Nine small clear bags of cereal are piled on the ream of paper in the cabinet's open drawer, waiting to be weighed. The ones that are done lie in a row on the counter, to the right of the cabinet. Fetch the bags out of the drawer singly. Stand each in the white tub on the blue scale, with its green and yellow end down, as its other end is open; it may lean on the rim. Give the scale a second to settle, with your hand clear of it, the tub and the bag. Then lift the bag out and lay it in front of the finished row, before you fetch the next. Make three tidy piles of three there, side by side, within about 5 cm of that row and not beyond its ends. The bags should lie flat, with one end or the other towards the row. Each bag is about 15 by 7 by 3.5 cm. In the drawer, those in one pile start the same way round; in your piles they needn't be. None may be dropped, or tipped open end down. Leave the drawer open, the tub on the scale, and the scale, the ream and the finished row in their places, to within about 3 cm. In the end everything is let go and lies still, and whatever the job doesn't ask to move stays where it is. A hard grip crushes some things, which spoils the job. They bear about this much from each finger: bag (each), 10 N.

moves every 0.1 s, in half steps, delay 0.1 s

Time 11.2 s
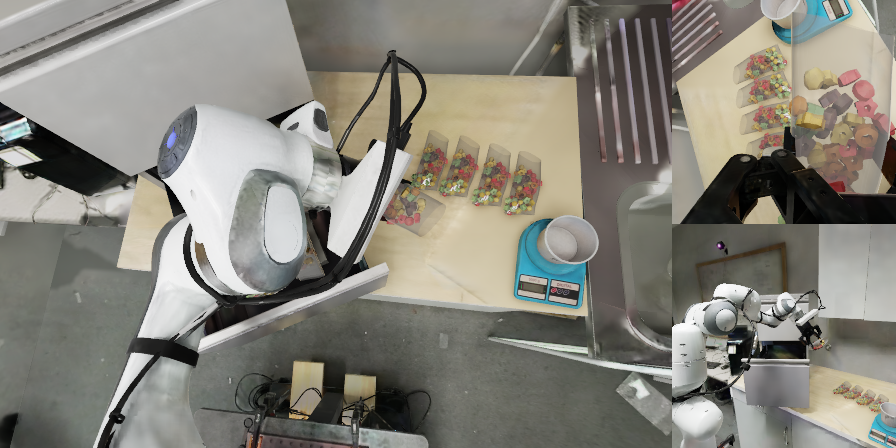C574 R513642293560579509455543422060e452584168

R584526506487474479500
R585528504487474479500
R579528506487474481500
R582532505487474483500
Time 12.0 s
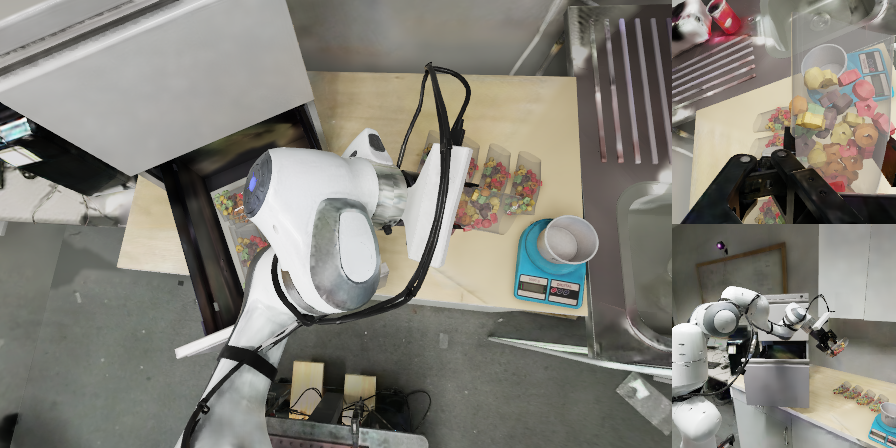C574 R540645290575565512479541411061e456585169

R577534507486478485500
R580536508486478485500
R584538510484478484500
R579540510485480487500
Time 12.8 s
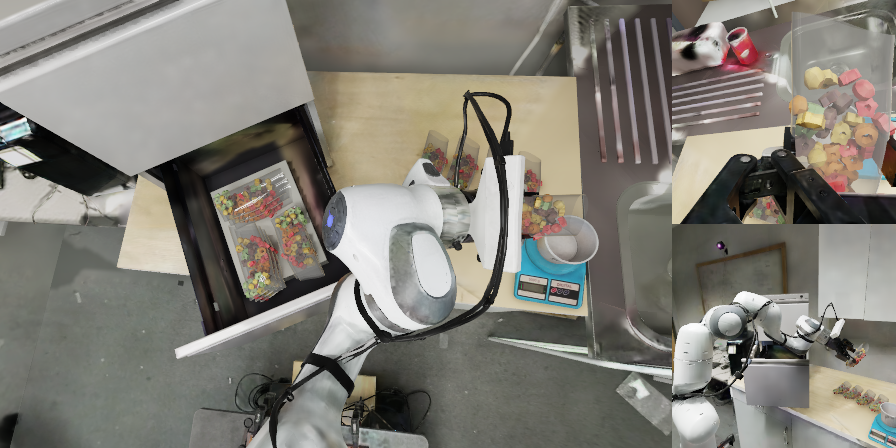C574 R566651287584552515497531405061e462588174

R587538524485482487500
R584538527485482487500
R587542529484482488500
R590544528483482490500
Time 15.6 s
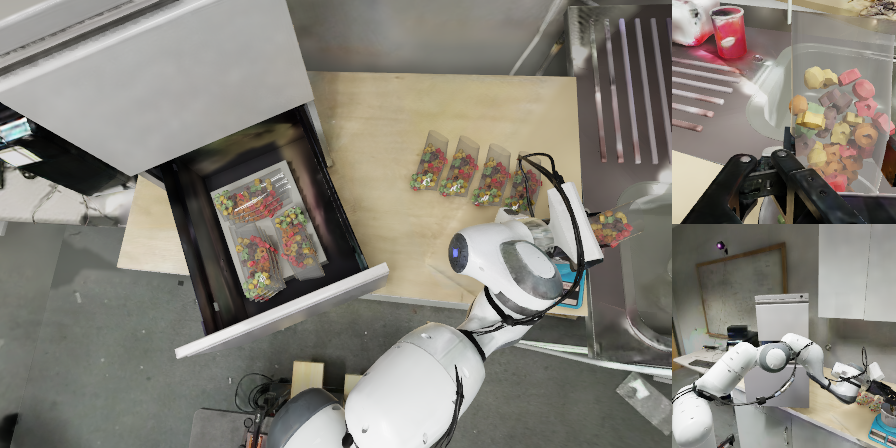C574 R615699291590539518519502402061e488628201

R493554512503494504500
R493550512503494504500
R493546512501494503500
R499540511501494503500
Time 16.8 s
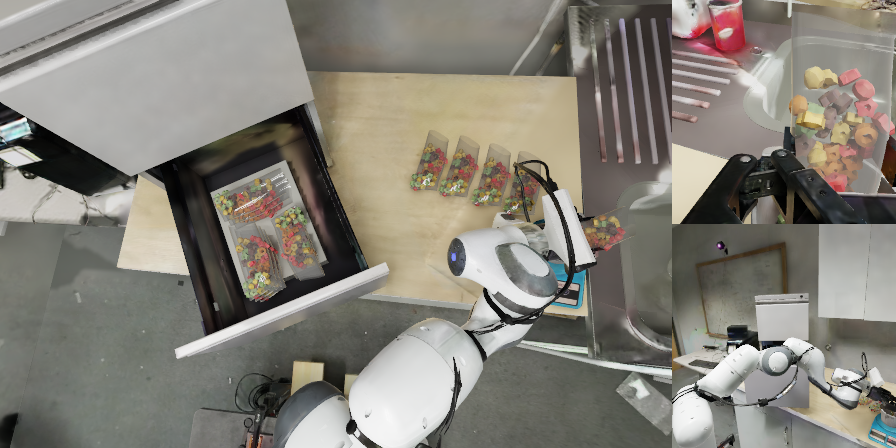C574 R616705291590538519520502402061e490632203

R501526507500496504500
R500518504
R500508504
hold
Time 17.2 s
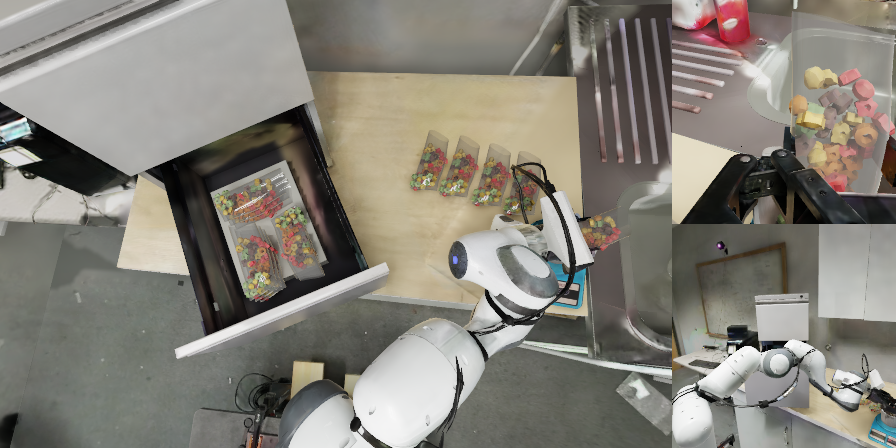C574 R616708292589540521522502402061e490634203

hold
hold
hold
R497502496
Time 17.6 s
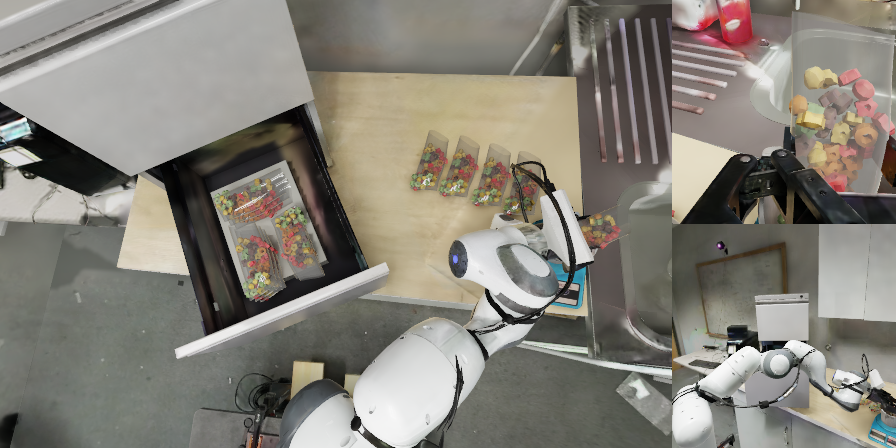C574 R616708292589540521522503402061e490635203

R497502496
R497502496
R497502496
R497502496
R497502496
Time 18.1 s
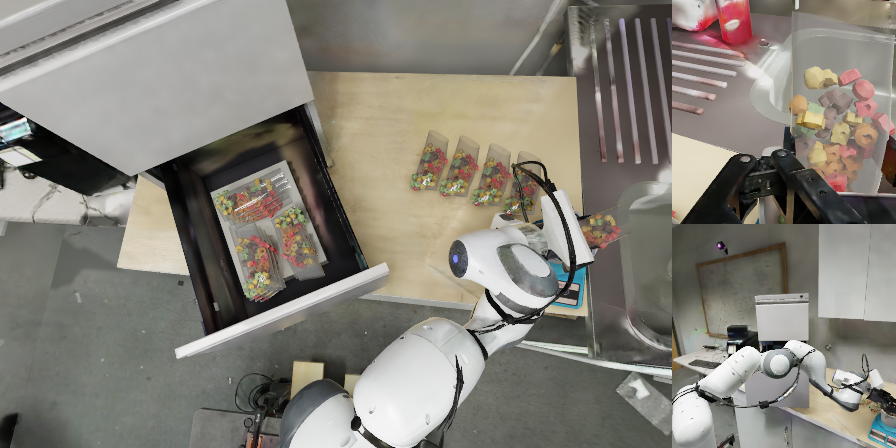C574 R616708292589540521521503402061e490635203

R497502496
R500502496
R500500496
hold
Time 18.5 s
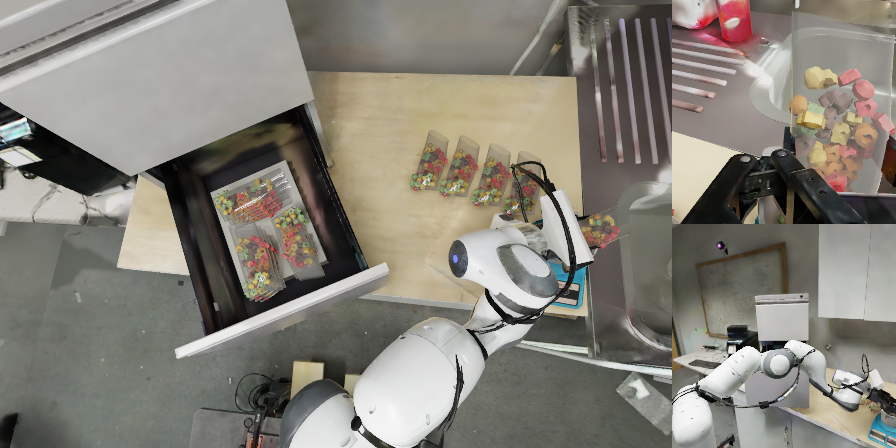C574 R616708292589540521522502402061e491635203

hold
hold
hold
R498498499500500500527
R498498499500500500527
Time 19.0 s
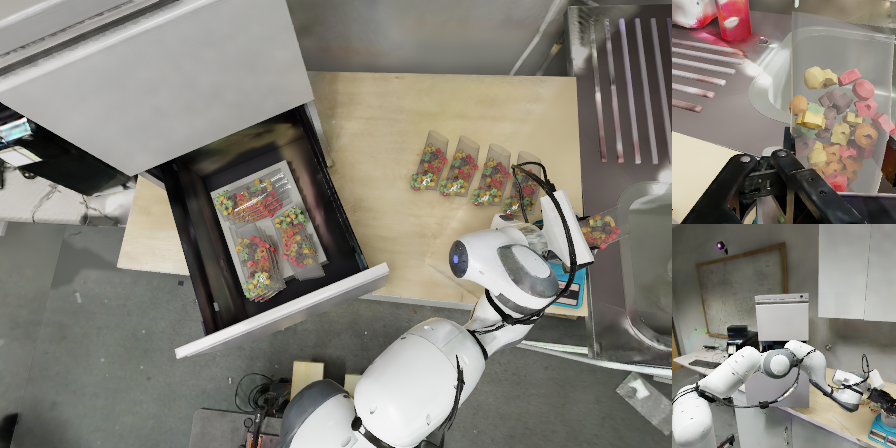C574 R616708292589540521521502402063e491635203

R498498499500500500525
R498498499500500500515
R498498499500500500506
hold
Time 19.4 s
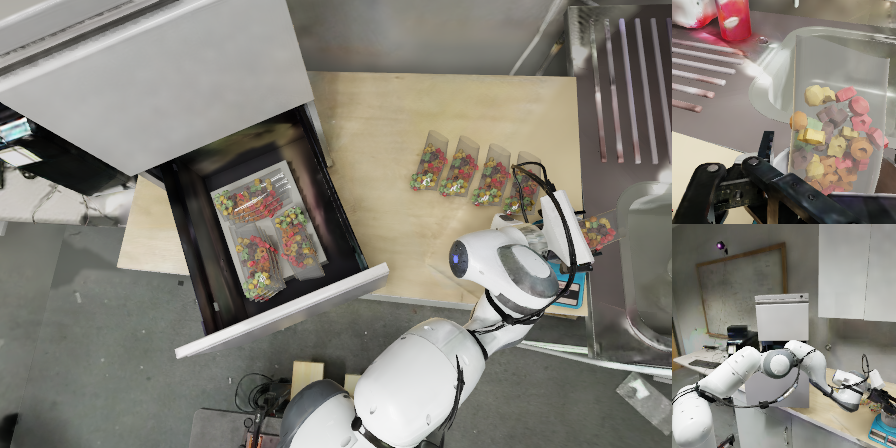C574 R616708292589540521521502402088e491634203

R490494497
R482490495
R472484493
R464480494
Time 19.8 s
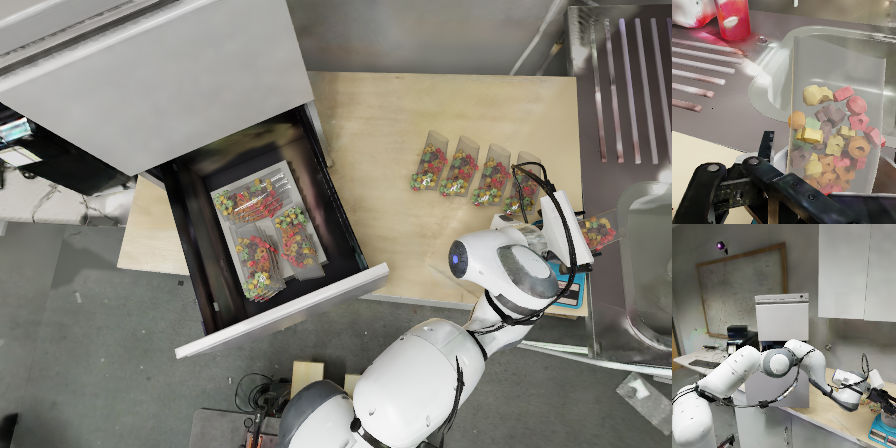C574 R615708292589541520521502402088e489632203

R459476491
R459474486
R468476484
R476474482500502509500
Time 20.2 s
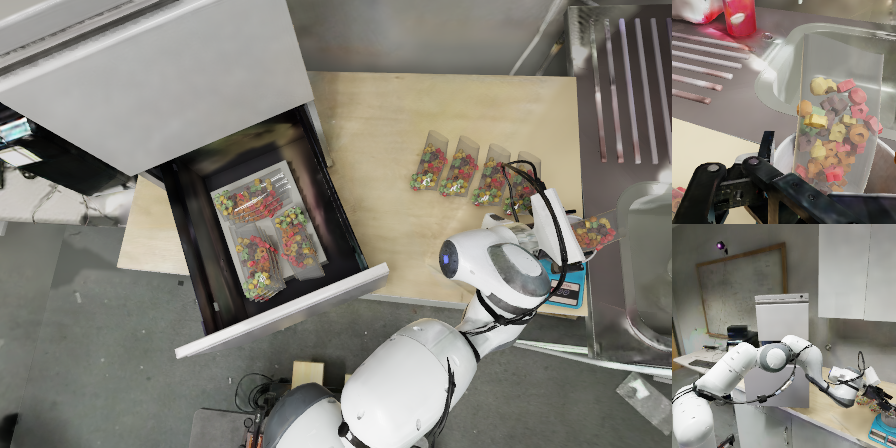C574 R609705292588542521523502403088e487627202

R482470483494502522500
R487468483490500534500
R487466486488498541500
R493476487492498530500
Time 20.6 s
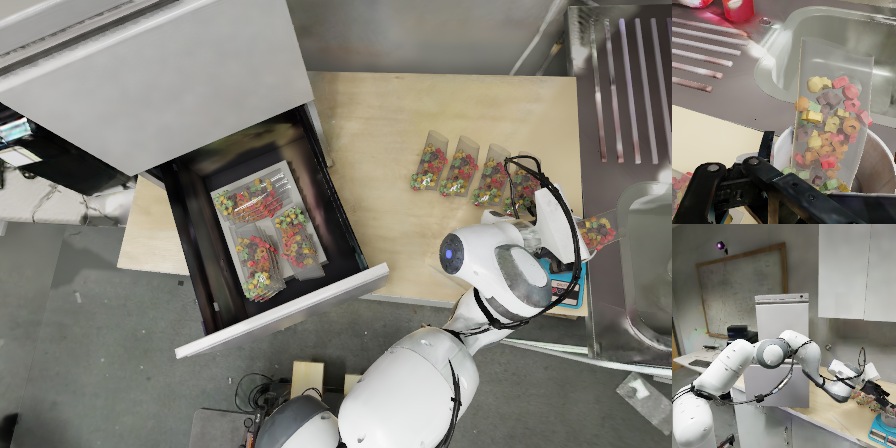C574 R606701291581555519522502402088e487622198

R498488487495500518500
R498504487496500507500
R499514490
R501514489
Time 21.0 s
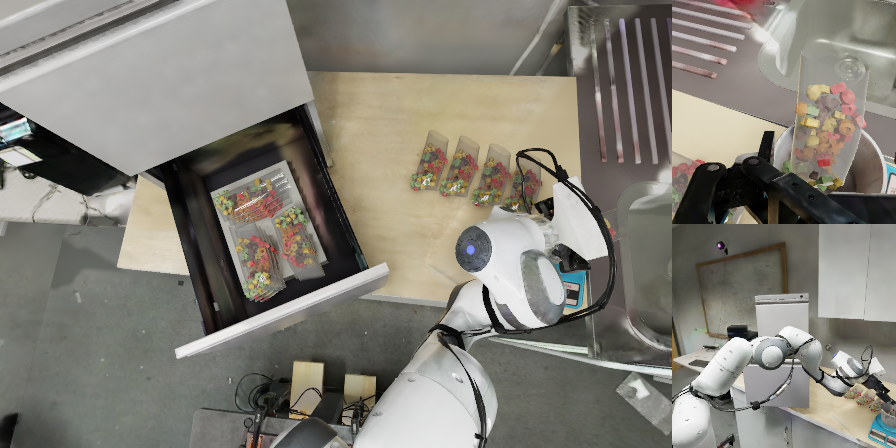C574 R605698291577561520524502403088e490618194

R506510490
R508504491
R507502495
R505500498
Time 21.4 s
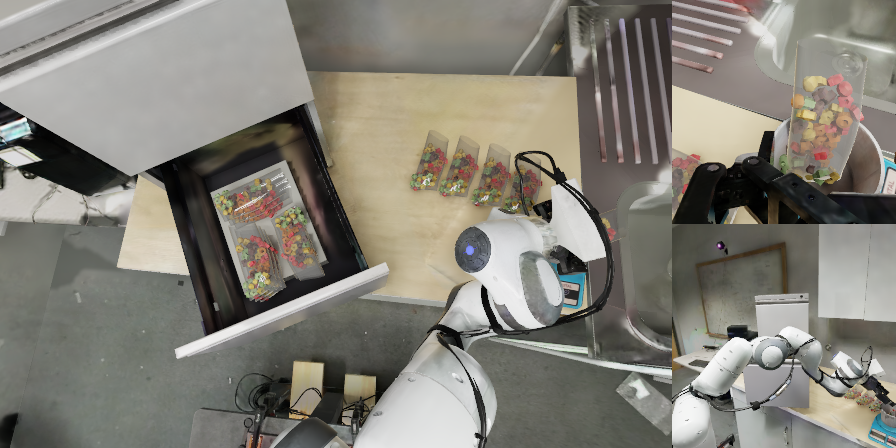C574 R605700289577561519523501403088e490618194

hold
hold
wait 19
R513506501507500495500
R525512500512498491500
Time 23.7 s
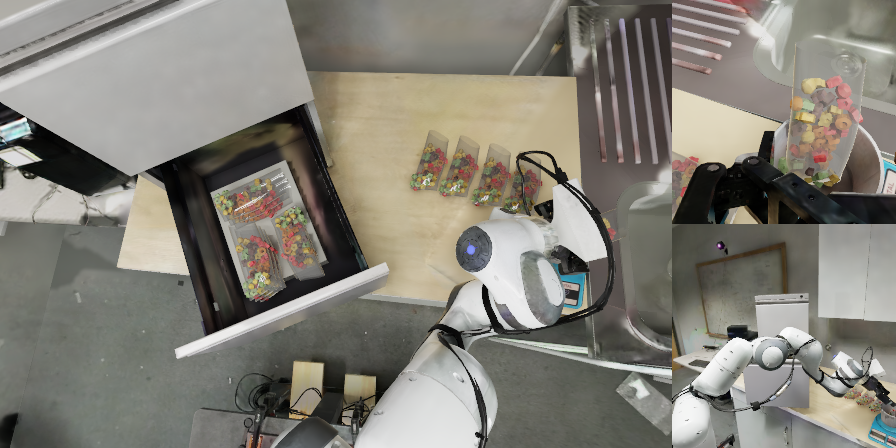C574 R606700289577561518522501403088e490619195

R537522507512498491500
R543532513510496494500
R544532520509496496500
R540528523508496498500
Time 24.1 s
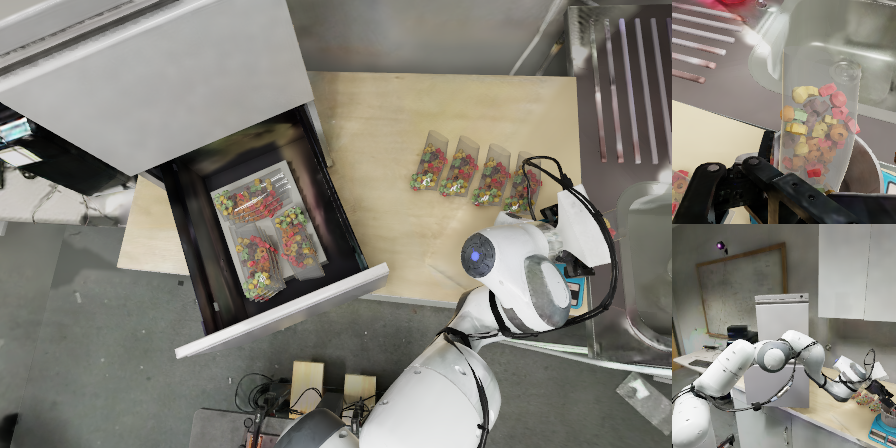C574 R611703289579558520522502403088e492623196

R537524523508496498500
R526516519507496499500
R521512519508496502500
R518510517506496501500
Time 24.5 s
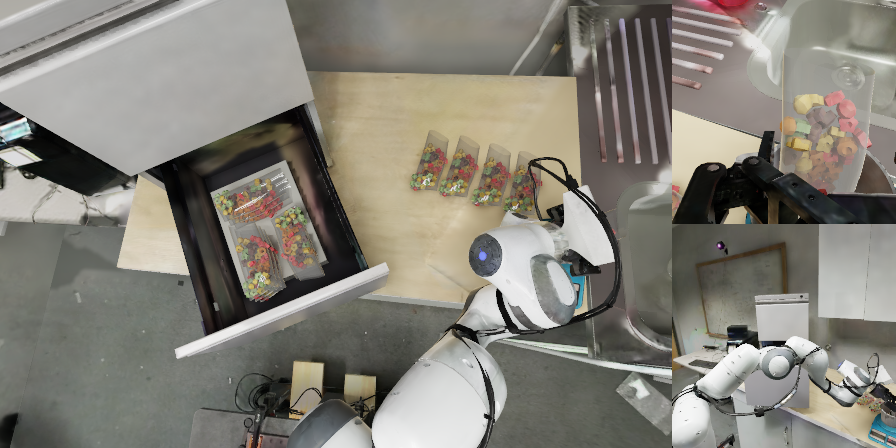C574 R615706290580557520522503403088e495629197

R517510514505496503500
R517512514505496503500
R518514513
R516514512
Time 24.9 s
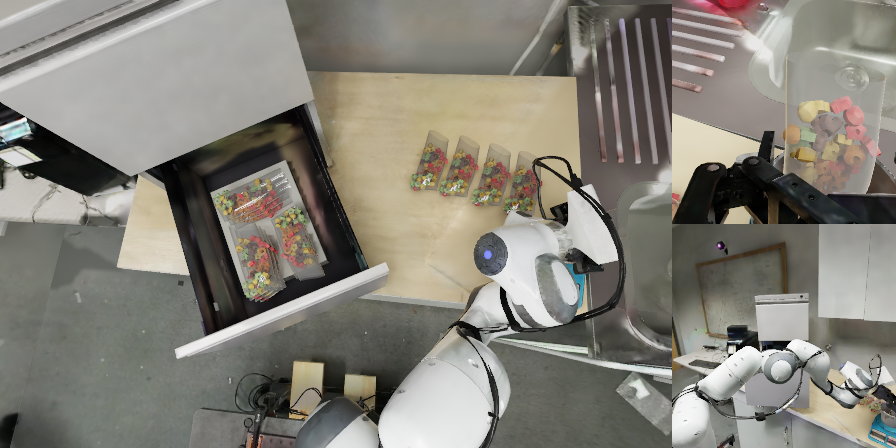C574 R618708292580557521522504403088e497633197

R513510510
R507506508
R502502508
R501500507
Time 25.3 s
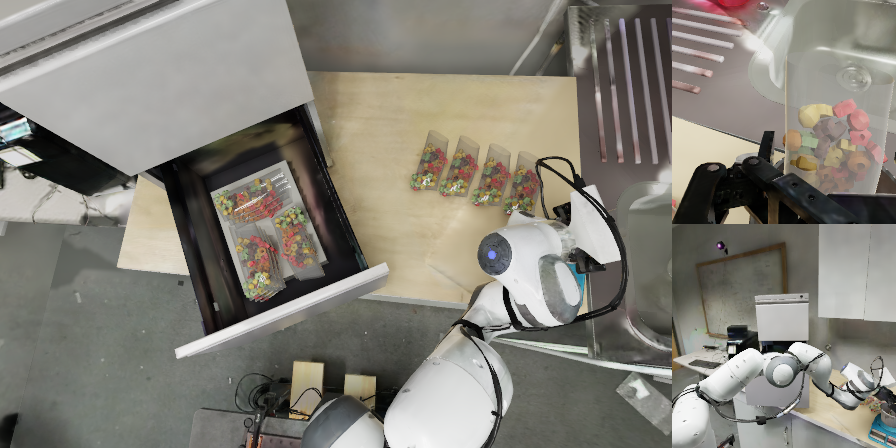C574 R619709292580557521523504403088e498635197

R501500507
R500502504
hold
hold
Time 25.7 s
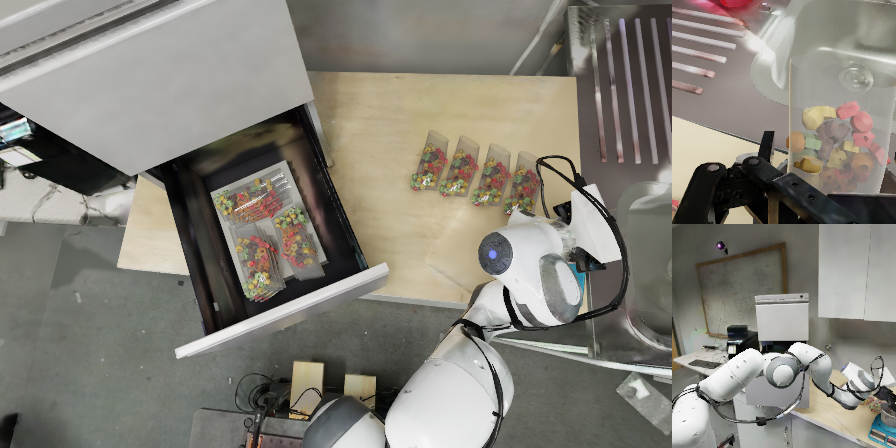C574 R619709293579557522523505403088e498635197

R499502502500498500473
R499500502500500500473
R497500501500500500474
R497498501500500500485
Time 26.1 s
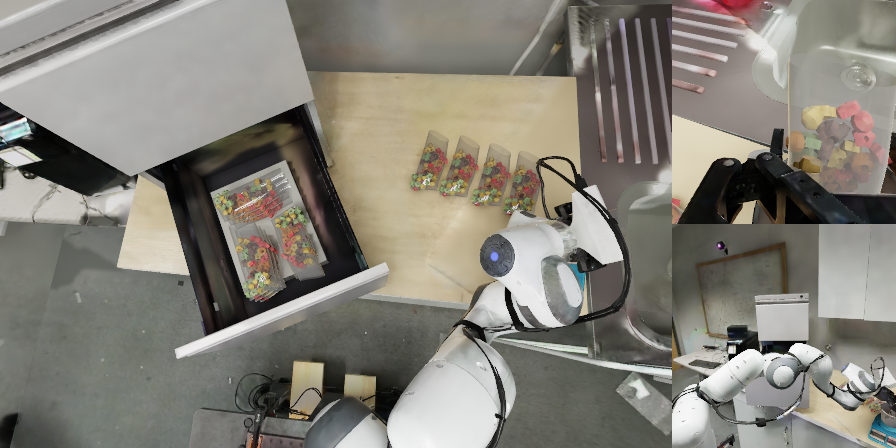C574 R619709293579557523524506403065e499635197

R498500499500500500495
hold
R497490498
R494480499
R492450498
R489422496
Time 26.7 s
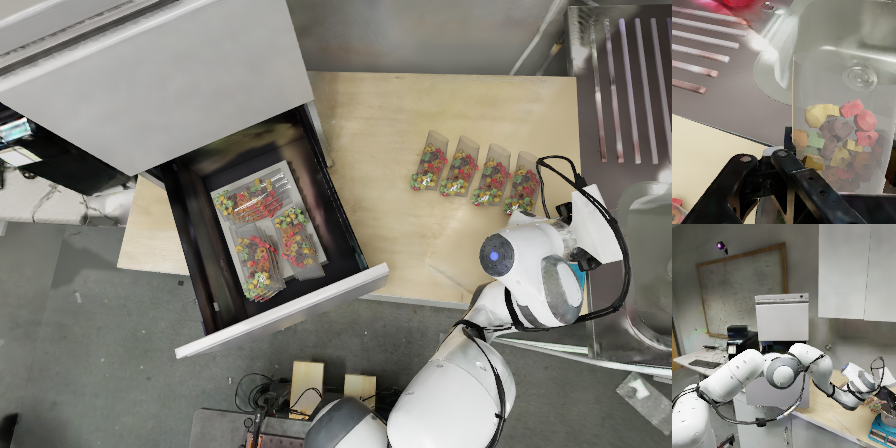C574 R619708293579557523524506403060e499634196

R484384491
R481360485
R479394477
R478440474495504504500
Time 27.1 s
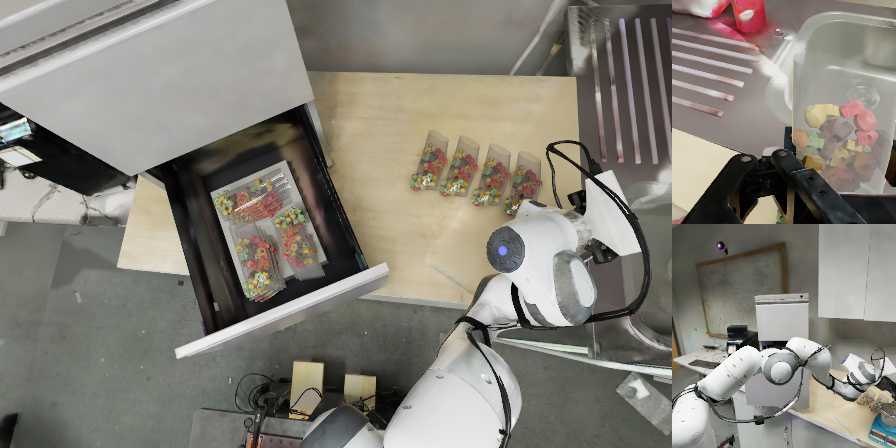C574 R620690296580554526526508404060e497629195

R476484473494504506500
R480510475494504506500
R483512477494504506500
R486506480495504504500
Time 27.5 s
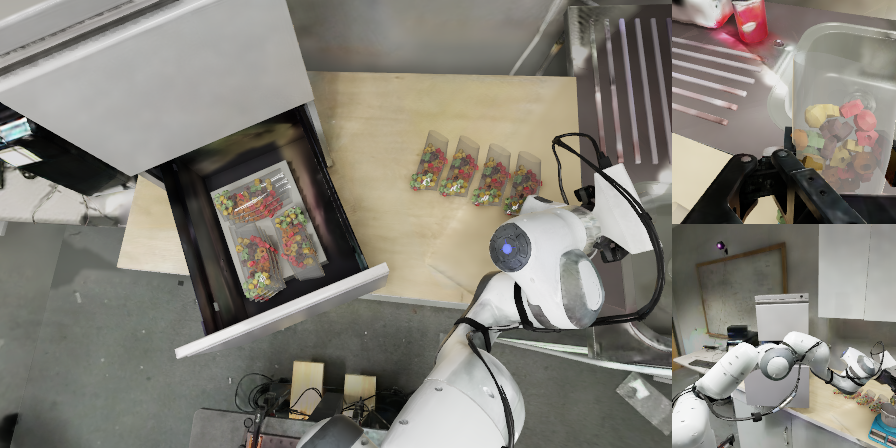C574 R618688294579555525526507404060e496624193

R487498481496504503500
R491494488
R493496492
R495498497
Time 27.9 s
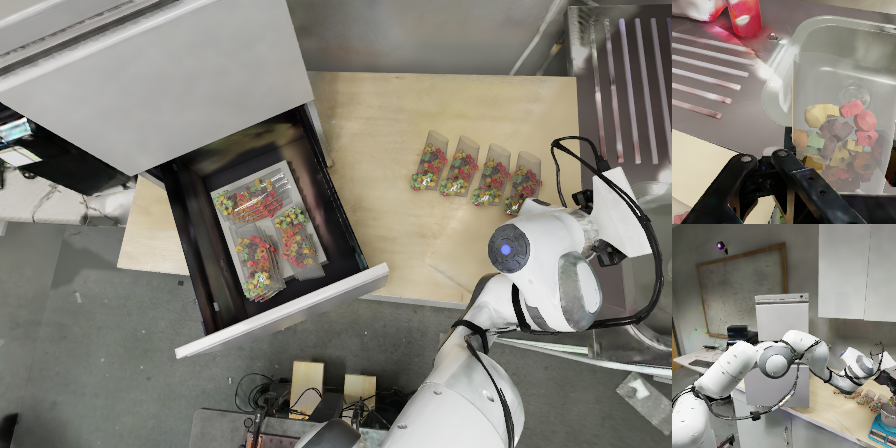C574 R617687292579557523524506403060e495623192

hold
hold
R503502502
R506500501
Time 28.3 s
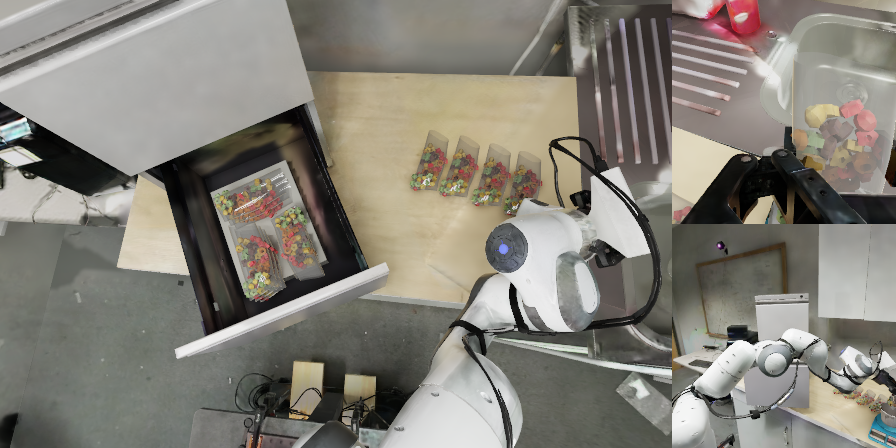C574 R616688292579557523524506403060e495621192

R506498501
R506498501
R506498501
R505500503
R504500505
R502500505
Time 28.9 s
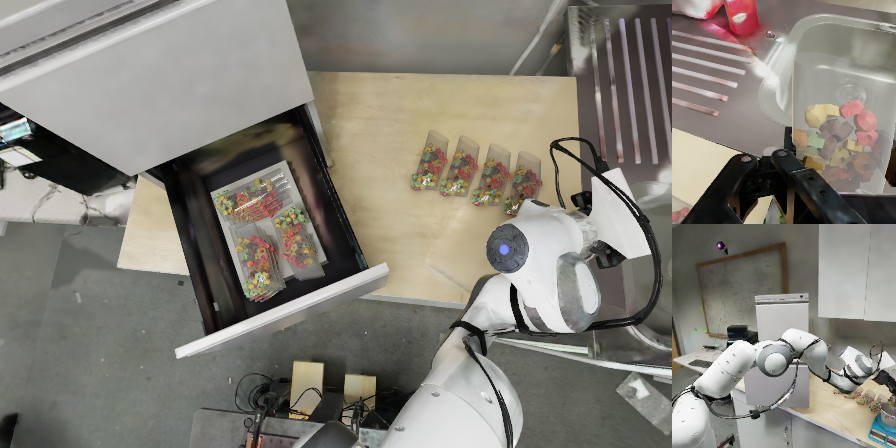C574 R616687292579557523524505403060e495622192

R502500505
R502500505
R504500505
R504500505
R504500505
R503502504
R503502502
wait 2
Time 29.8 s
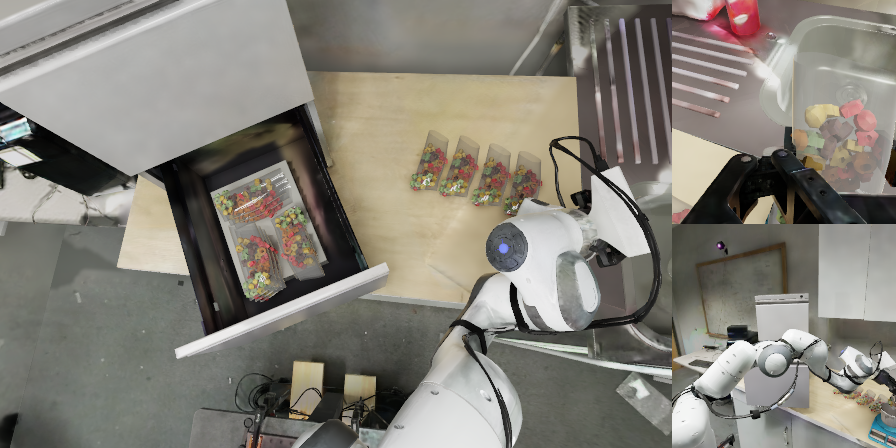C574 R617688292579557523524505403060e495622193

hold
hold
hold
R496466500503502504500
R491430500506504506500
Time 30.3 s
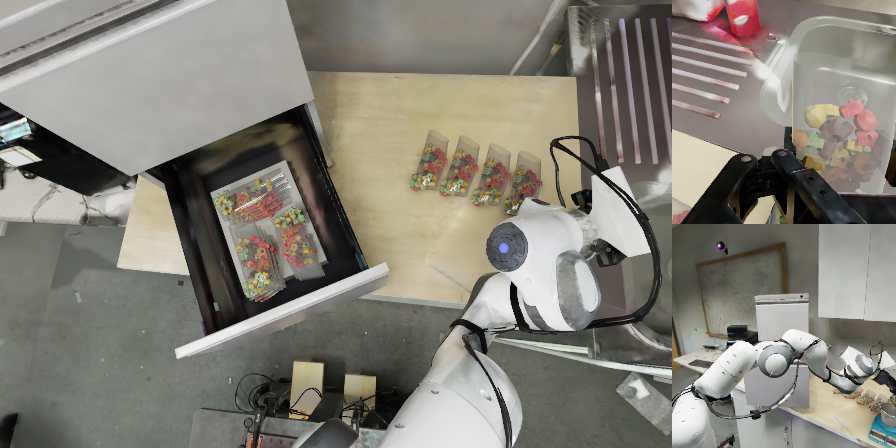C574 R617687293579556523524506403060e495622192

R476416502515510518500
R461416501521516528500
R448442498524518534500
R439468498526520540500
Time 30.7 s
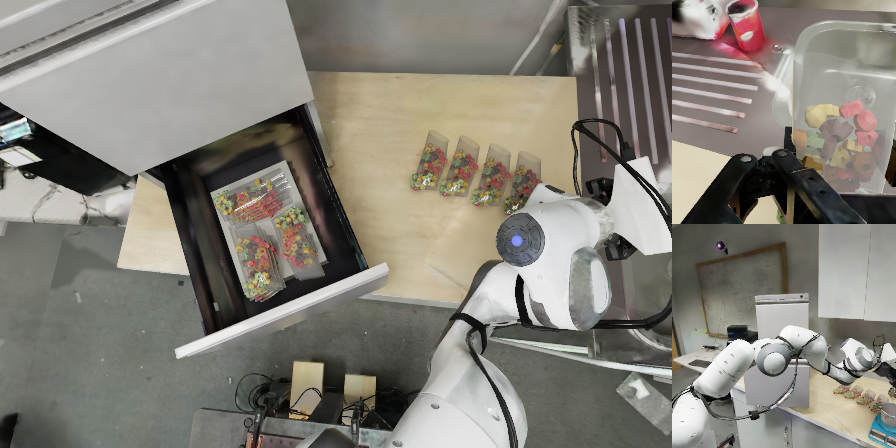C574 R615675295576560525515520403060e494619190

R434496495525522542500
R430512493524522543500
R429518492524524543500
R427518491526526544500
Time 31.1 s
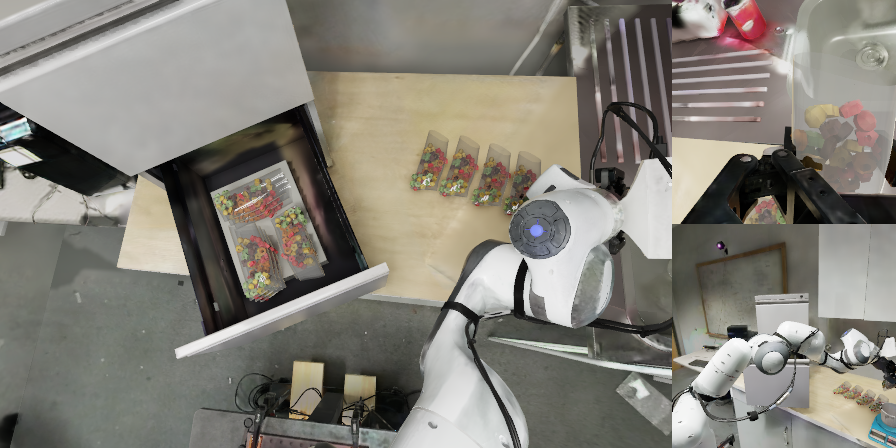C574 R609674296568569526499537407060e494615188

R425518490524528543500
R425518490524530543500
R423520491521530544500
R423522491521530544500
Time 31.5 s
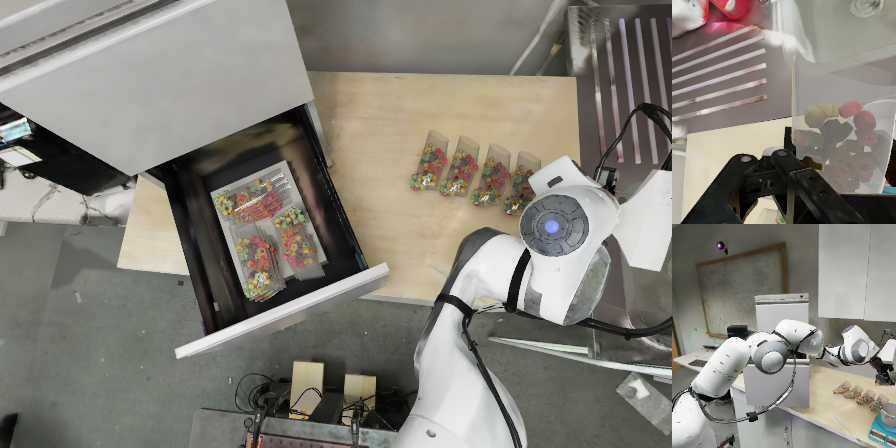C574 R602676298558577528478548415060e493614187

R423522491521530544500
R423524491521532544500
R421524490518532545500
R421526490517532544500
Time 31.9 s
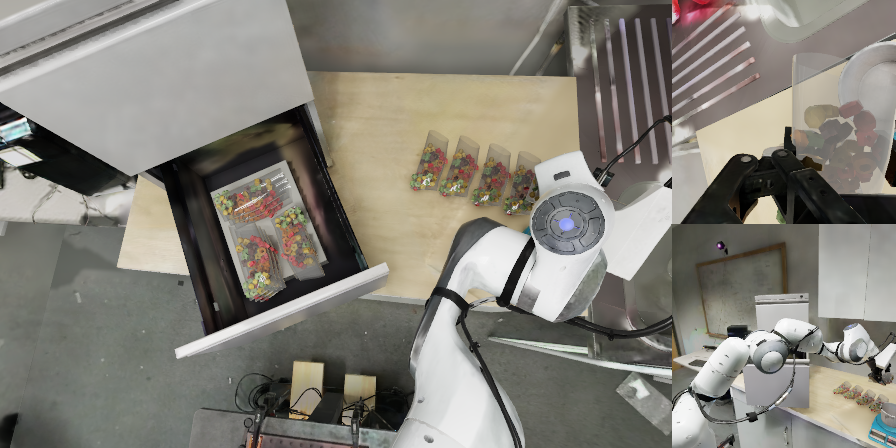C574 R595680299547583529454551427060e493613187

R420526492514532545500
R420524492514532545500
R420524492514532545500
R420524492514532545500
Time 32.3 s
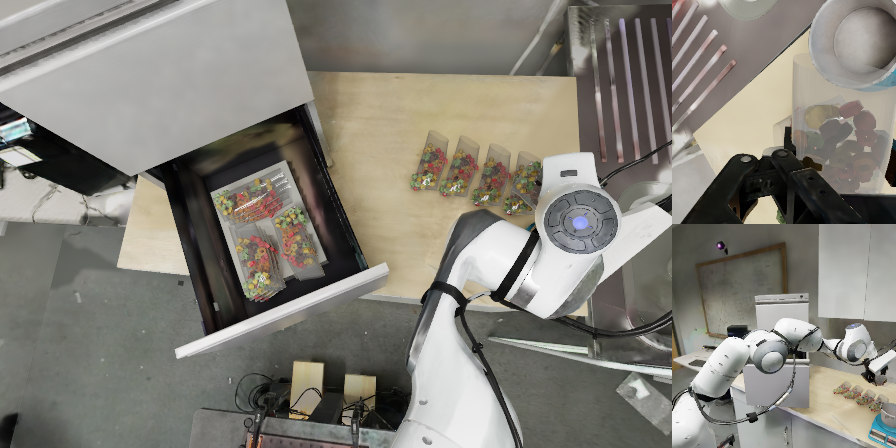C574 R588684300535589531433546443060e493613186

R418524491511534545500
R418524491509534544500
R417522492509534544500
R417522492507532545500
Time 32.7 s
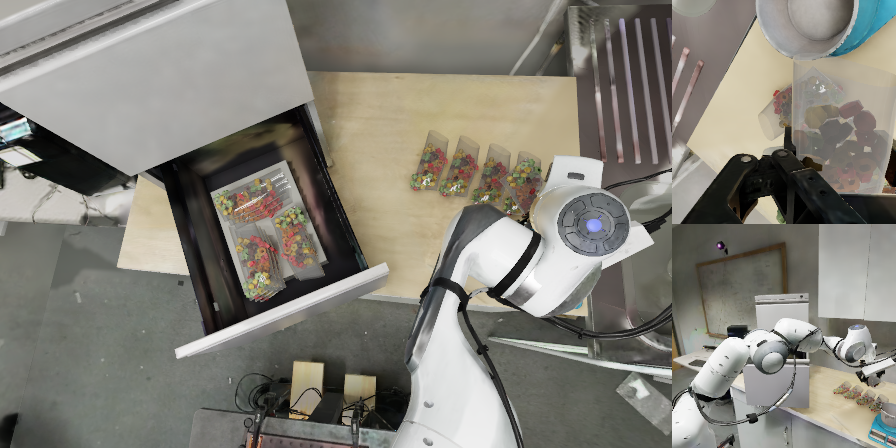C574 R581688300523592532415535461060e493613186

R417524492507532545500
R419524493507532545500
R419528493504532546500
R418530495504532546500
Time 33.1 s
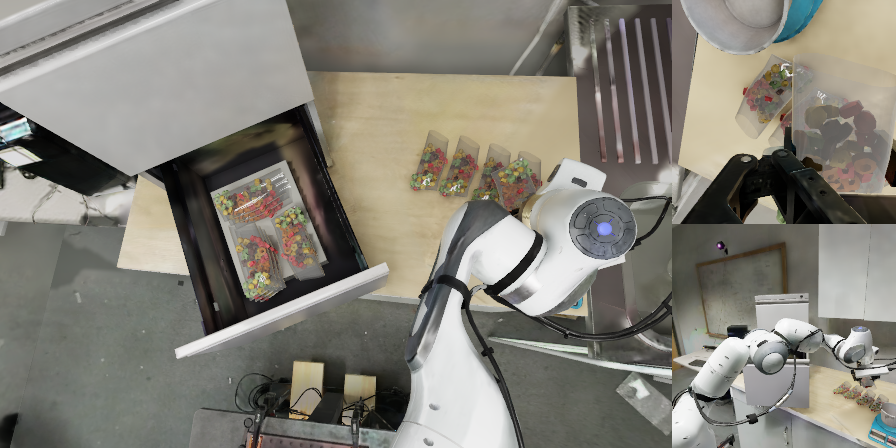C574 R573692300510594533404517479060e493613186

R417530497501532547500
R419532498501532547500
R418536499500532546500
R418538499500532546500
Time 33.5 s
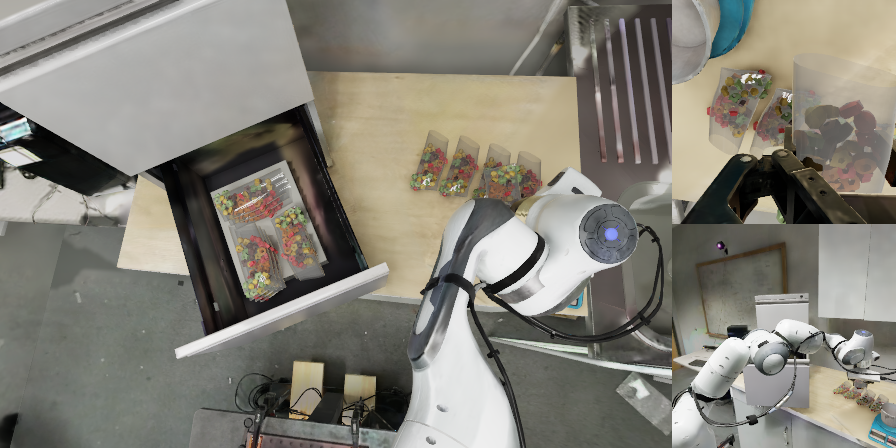C574 R565697301497594534400497498060e494613186

R415540500499532547500
R415540500497532546500
R411550498495530545500
R410558497496528544500
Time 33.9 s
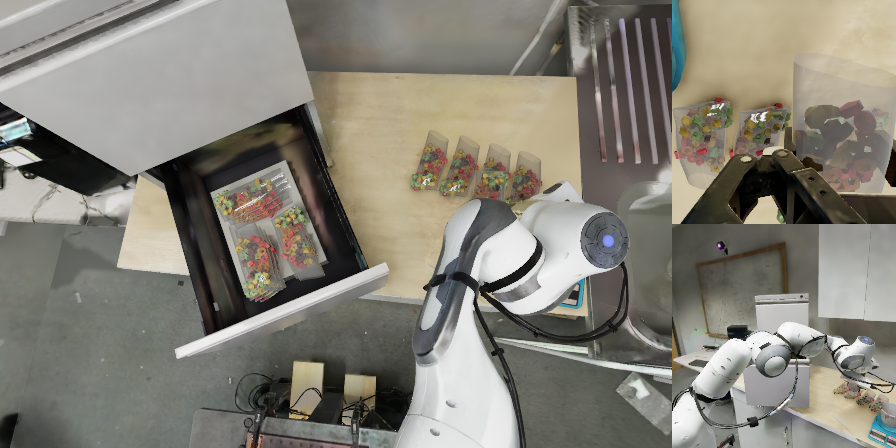C574 R556704301484592535404477517060e495615187

R421546497496518535500
R428554494497510526500
R431560491499506518500
R434558490499504513500
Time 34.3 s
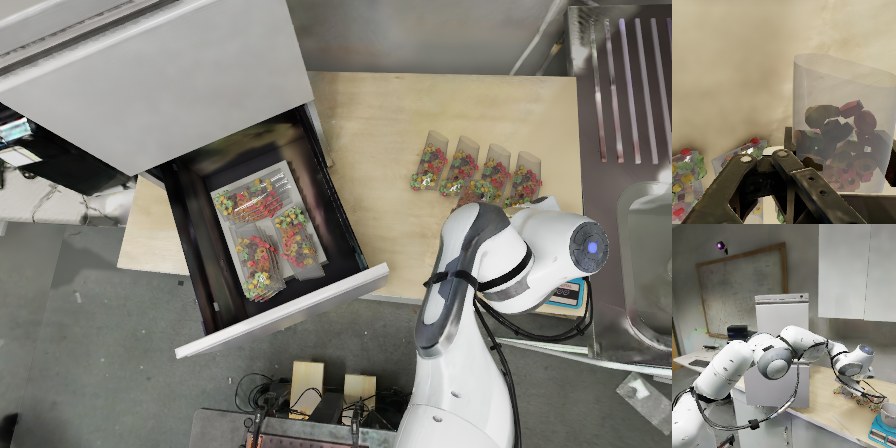C574 R549714301475590535410465527060e496617187

R434564483501502510500
R434560479502500505500
R439550477
R444542478503496504500
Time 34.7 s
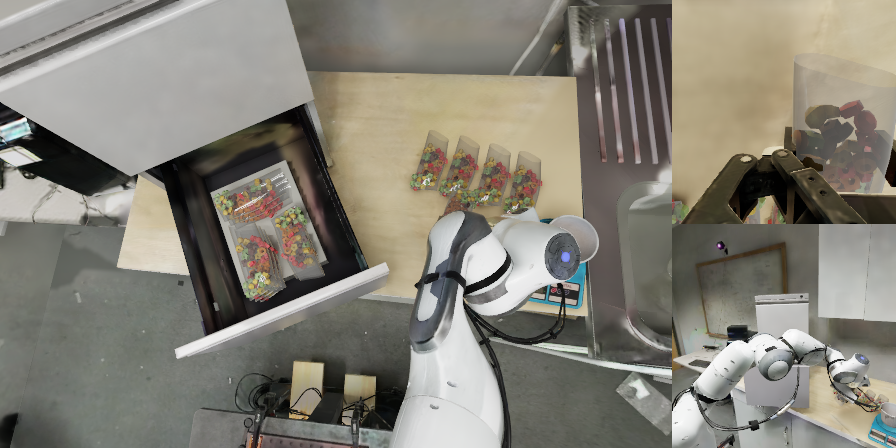C574 R543724299474590535412463530060e496618188

R449532480503494502500
R454524483505494503500
R458518485505494503500
R461510487503494502500
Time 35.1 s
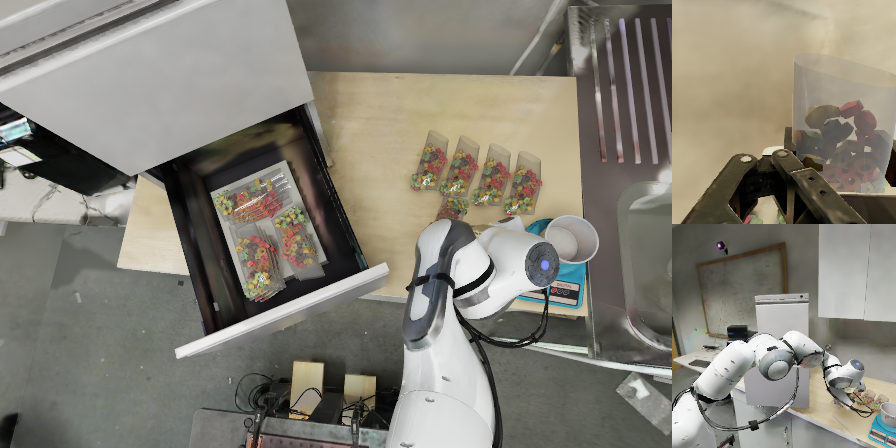C574 R539730298474590535413462531060e496618188

R465508489503492502500
R465508492503492502500
R466508495503492502500
R465512496505492503500
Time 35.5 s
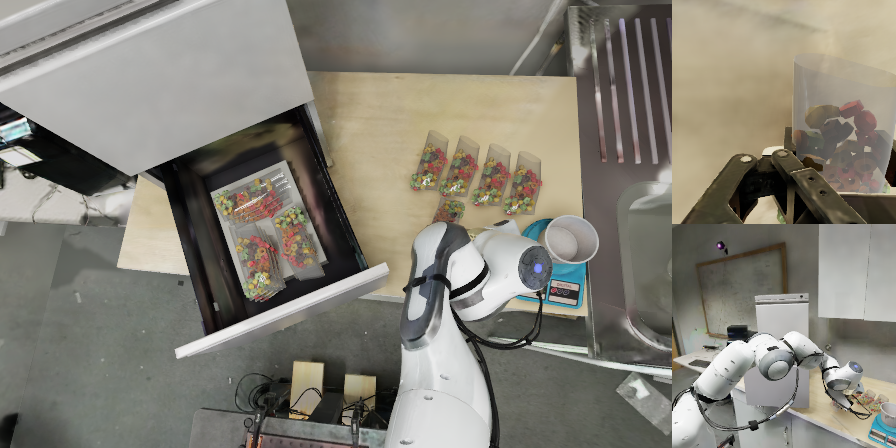C574 R538732297473590535413462531060e496618188

R467512497505492503500
R469508498505494503500
R471504498503494502500
R473498499504494500500
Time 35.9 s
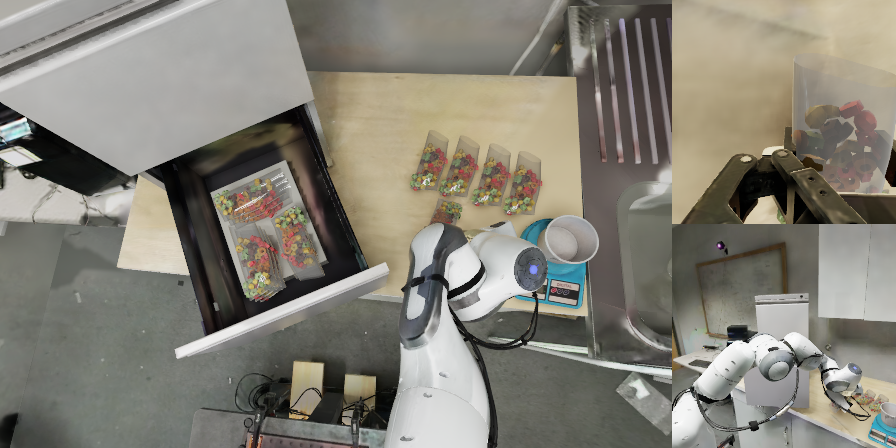C574 R537734297473590535413462531060e496618188

R473496499504492500500
R474496497503492502500
R474496497503492502500
R477496496503494502500
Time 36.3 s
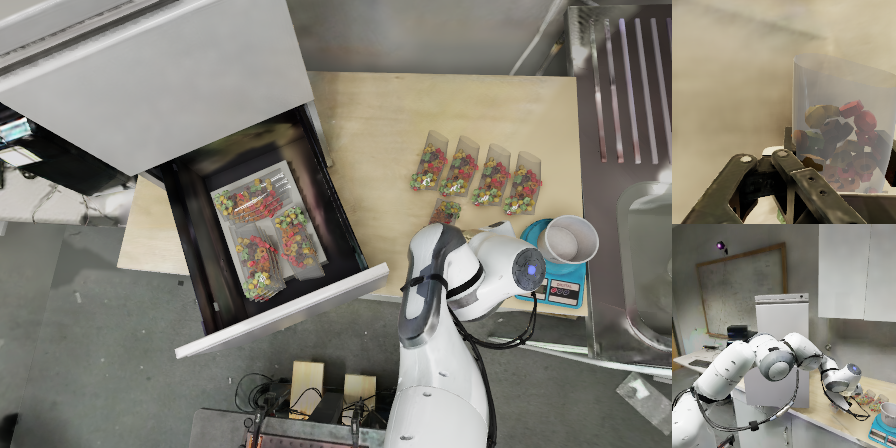C574 R536735297472589535412462529060e496618188

R485494494
R492492493
R498490492
R501492494
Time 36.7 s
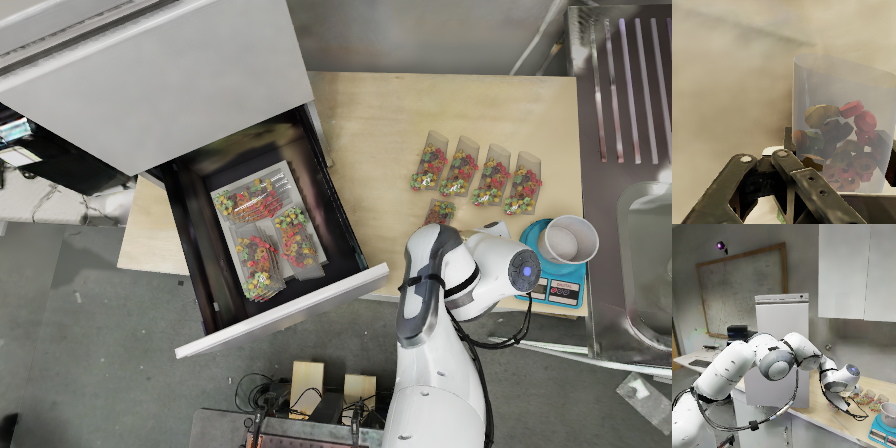C574 R534735297471589536412461527060e496617188

R500494496
hold
hold
hold
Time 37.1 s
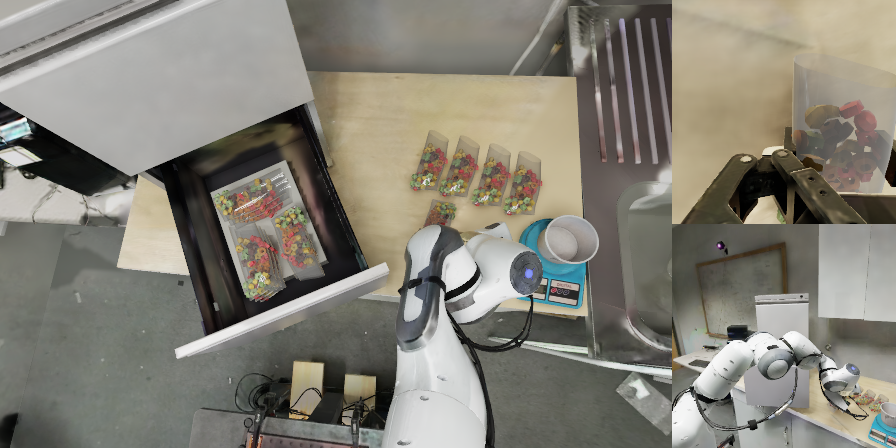C574 R534733296472589536412461527060e495616187

R501502503
R501502503
R501502503
R501502503
R501502503
R501502503
R501502503
R501502503
R501502503
R501502503
R501502503500500500514
R501502503500500500514
R501502503500500500512
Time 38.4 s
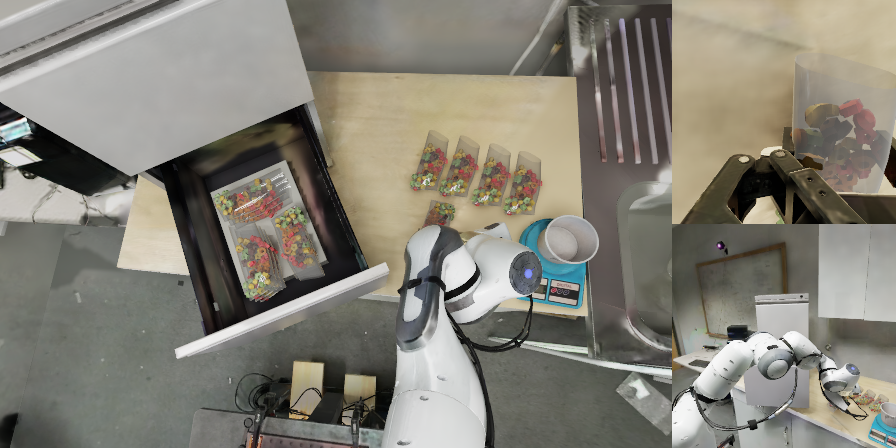C574 R534734296471589536412461527072e495616187

hold
hold
hold
hold
